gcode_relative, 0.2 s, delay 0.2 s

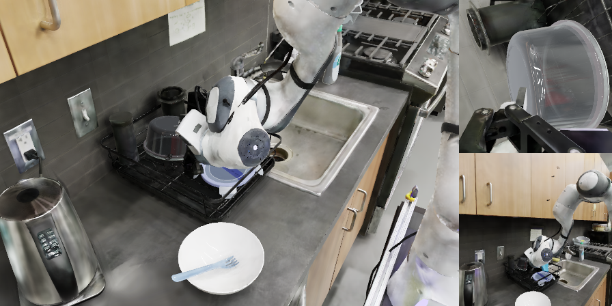R 628 -46 139, 79 -37 -49, -33 41 -85, 84. Camera 107 600 726, 40 -69 -60, -87 -50 0

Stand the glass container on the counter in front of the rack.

G91 G1 X-10.3 Y0.9 Z10.4 A0.7 B1.9 C-1.1 S43.7
